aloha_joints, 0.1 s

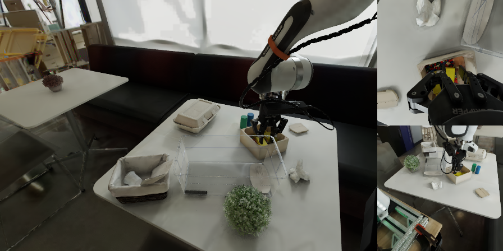R joints -8 28 -15 -127 22 145 4, 467 -189 54, -9 16 -98, 71 70 4, 38. Camera 272 471 573, 55 -62 -56, -77 -63 -7
[-0.143, 0.495, -0.259, -2.213, 0.393, 2.522, 0.061, 0.44]

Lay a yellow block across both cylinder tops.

[-0.157, 0.539, -0.238, -2.203, 0.425, 2.557, 0.058, 0.45]
